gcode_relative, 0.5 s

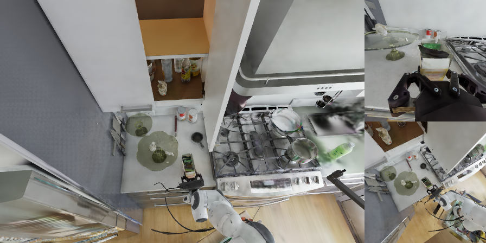R 535 -35 77, 89 -30 -34, -31 -95 0, 72. Camera 170 222 1407, 48 -26 -84, -48 -88 0

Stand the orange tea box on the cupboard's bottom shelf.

G91 G1 X-13.7 Y15.1 Z85.4 A-0.2 B-0.1 C-0.3 S32.0
